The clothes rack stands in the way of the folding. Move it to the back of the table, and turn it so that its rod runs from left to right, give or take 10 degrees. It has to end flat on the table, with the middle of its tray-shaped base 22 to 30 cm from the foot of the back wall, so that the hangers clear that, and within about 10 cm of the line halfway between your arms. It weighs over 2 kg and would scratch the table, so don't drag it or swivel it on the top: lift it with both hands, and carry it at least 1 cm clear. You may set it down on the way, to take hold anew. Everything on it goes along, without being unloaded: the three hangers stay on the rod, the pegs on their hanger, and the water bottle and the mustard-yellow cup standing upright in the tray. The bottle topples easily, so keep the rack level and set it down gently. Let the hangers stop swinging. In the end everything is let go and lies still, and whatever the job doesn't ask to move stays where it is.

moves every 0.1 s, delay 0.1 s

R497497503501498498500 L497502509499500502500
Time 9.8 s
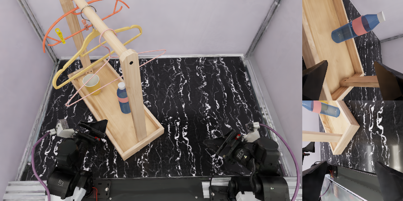C558 R554693323450543575562578497087 L445695345514520597559419508087

R494493506502496497500 L495505517499499503500
R489488513503493494500 L489507530499499506500
R484481519506492493500 L487506537501501508500
R486474522510494493500 L488497535505503508500
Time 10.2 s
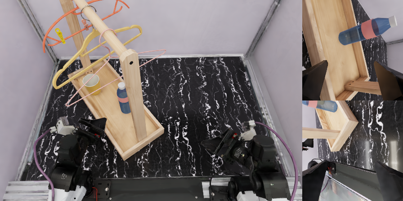C558 R551696323446550568566575497087 L441702351508529595560422519087

R484466525515495493500 L486489536510507509500
R482462528518497493500 L485483537514510510500
R477462530519496493500 L480482540515510511500
R483466526516498495500 L487483531513510510500
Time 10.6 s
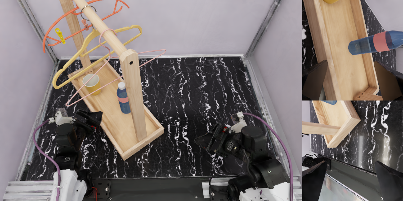C558 R544693326443552564572569508087 L433705361506532595564426521087

R483466527517500496500 L488478530516512512500
R481464526519500495500 L485471532518514514500
R472462525521497494500 L476468538520514515500
R478465522519499496500 L480471532517512513500
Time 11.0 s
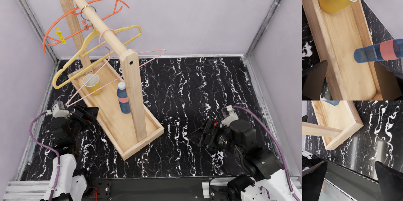C558 R538691330444552564576563516087 L427708369511530595569429514087

R479465523520501496500 L483464534520514515500
R478463522521502497500 L482458535523516517500
R472460521522500496500 L477459541523516518500
R468457521524501497500 L473466542522515519500
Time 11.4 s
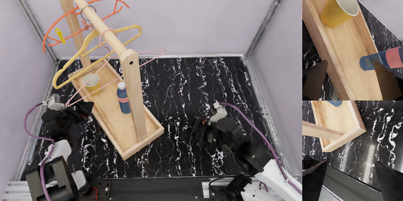C558 R530689333445550567580554525087 L420707378518523595574433502087

R469458521524502496500 L476468542522517520500
R471459519524503497500 L479469539521517519500
R472456517524504499500 L478471540521517519500
R472453517525505500500 L479474540520516519500
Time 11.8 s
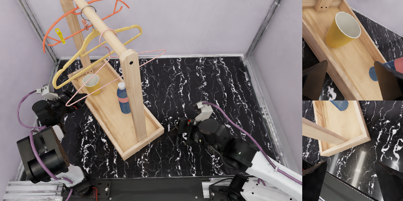C558 R521687335448546572584541535087 L412704390528515595580443485087

R473455514523505500500 L481477537518515518500
R473454512523505500500 L482481538518515518500
R474453510524506500500 L483484539518516518500
R475454509523506501500 L484486538517515517500
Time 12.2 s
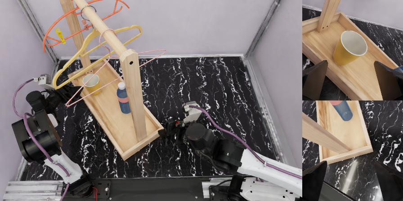C558 R512684336450538578586529541087 L406702402539507592584455468087

R475454506522506501500 L485489539516515516500
R475453505522507501500 L487490539516515516500
R477453504521507502500 L488489537515514515500
R476453501521508502500 L492492539515514515500
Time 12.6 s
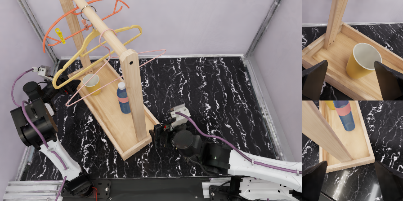C558 R504679335452527583588516545087 L401703414550502587583469453087

R478454500520509501500 L496494539514514515500
R479455498519509501500 L498494538514514514500
R482457498517509502500 L503496535512513512500
R487461499515509503500 L508498528509512510500
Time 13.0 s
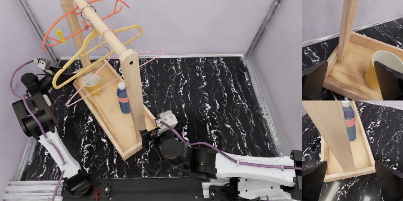C558 R496674334456516588590504544087 L398703426559498581580486442087

R489464499512508503500 L508498523507510508500
R490466498510507504500 L507497519506509507500
R492468498508506504500 L505497516505507506500
R494471498507506504500 L505497514504506505500
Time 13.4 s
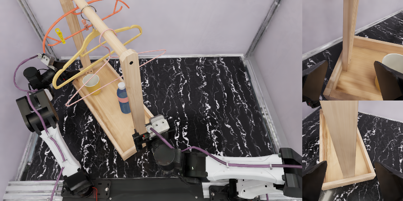C558 R493671333460509591592498540087 L399703432565497576576494435087

R494473498506505504500 L505498512504505504500
R494475497506505504500 L506497512503505503500
R493476497505504504500 L506498512503505503500
R493476496505504504500 L506497512503505503500
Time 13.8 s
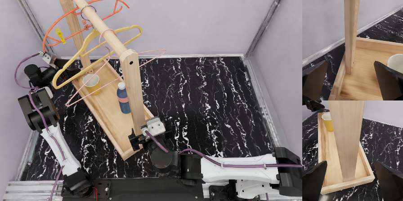C558 R491670333463506593593494537087 L400704435568497573573498432087

R495476497504503505500 L505496509503504503500
R497477498503502505500 L505496506502503502500
R499479498502502506500 L504497503501502502500
R499480498502502506500 L503497503
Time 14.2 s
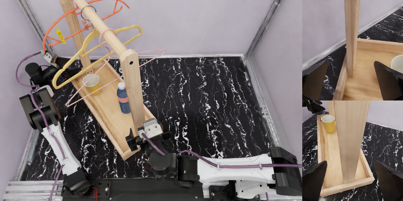C558 R490669332464504593593493536087 L400704437569497572572500431087

R498481498501502506500 L503496503
R498482498501501505500 L503496503
R498484498501501504500 L503495503
R499490499 L502497502
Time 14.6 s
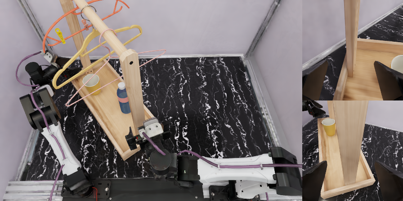C558 R490665332465502594594497535087 L401703437570497571571501430087

R500497500
hold
hold
hold
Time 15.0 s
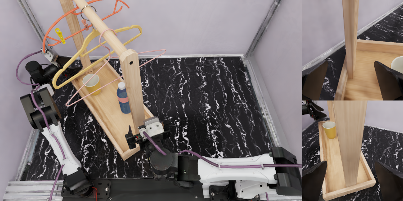C558 R490664332466501594594497534086 L401703437571497571571501429087

hold
R497501505500501500500 L504499504500501500474
R494501510500503500500 L508499509500502500474
R490500521500507500500 L517499517500504500480
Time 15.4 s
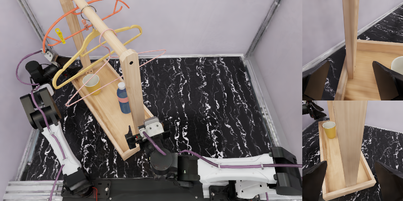C558 R489664332466501594594497534086 L401702438571497571571502429062

R490499528500510500500 L524501520499505499500
R494499527500510500500 L522504516498504499500
R498499525500509501500 L520505514498503499500
R500499520500508501500 L514503511498502499500
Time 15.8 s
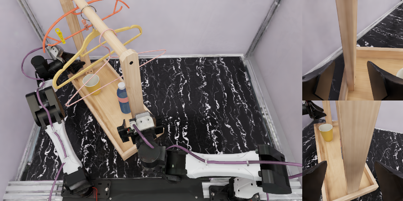C558 R485664339474501596596496527086 L409702444575497566566502425061

R501497520500508501500 L510501512499502499500
R501498519500507501500 L510502510
R502499517500506500500 L509503509
R502500514500505500500 L509504507497501499500
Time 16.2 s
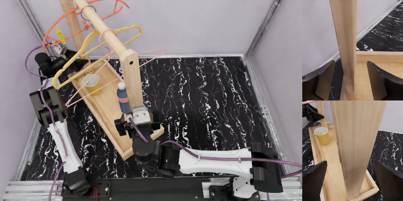C558 R484664343479501598598497521086 L412701447577497564564503423061

R502500513500505500500 L508502507
R502500513500505500500 L507502507498501499500
R503500514500505500500 L507503507
R503500512500504500500 L505504506
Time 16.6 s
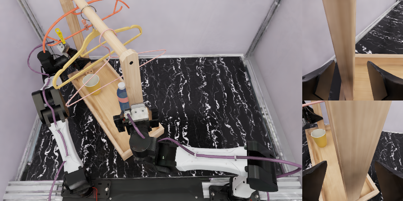C558 R483664346482501598598497518086 L415701449578497562562503422061

R504500508 L503505503
R504500506 L501503502
R503500504 L500501502
R503499504 L500501502
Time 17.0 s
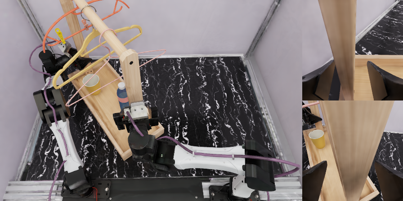C558 R483664347484501599599497516086 L416702449579497562562502422061

R503500504 L499501502
R503500504
R502500503
hold
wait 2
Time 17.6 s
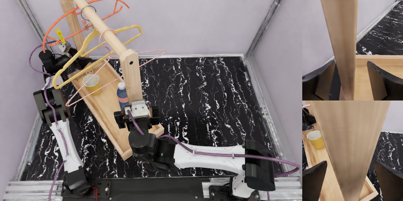C558 R484664348485501599599497515086 L415702449578497562562502422061

hold
hold
hold
R500500500500500500460 L501500499500500500460
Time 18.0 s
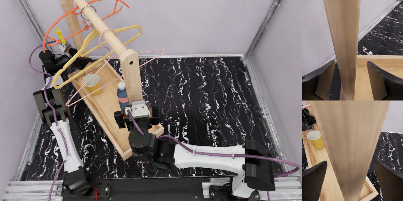C558 R484664348485501599599497515086 L415702450578497563563501422061

R500500500500500500460 L501500499500500500460
R500500500500500500460 L500500499500500500460
R500500500500499500460 L500500499500500500478
R498500500500499500460 L500500499500500500481
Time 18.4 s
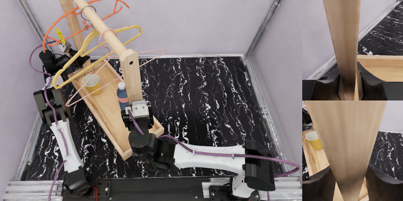C558 R485664348486501599599497514046 L415702450578497563563501422019

R498500500500498500460 L500499499500500500482
R498499499500499500460 L500500499500500500482
hold
R498496500 L500496499
R499492500 L500492499
R499487500 L500487499
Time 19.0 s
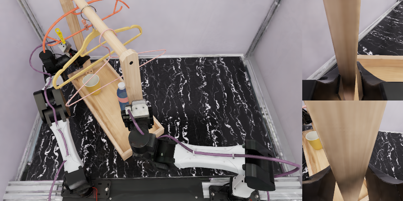C558 R485664348486501599599497514046 L415702450578497563563501422019

R499482500 L500482499
R499477500 L500477499
R498473500 L500473499
R498470499 L500471499
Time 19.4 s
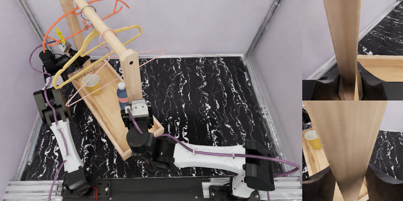C558 R485664348488503599599497512046 L415702450578498563563501422019

R498468499502497500490 L500469499
R499469499503497500490 L500469499
R499470500503497501490 L501469499
R500470499503497501490 L501469499
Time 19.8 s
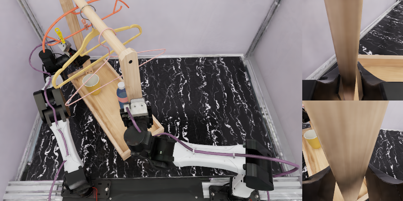C558 R485663349488503599599497512046 L415702450578498563563500422019

R499470499503497501490 L500469499
R499470499503497501490 L501469499
R499470499503497501490 L501469499
R500472499503497501490 L501469499
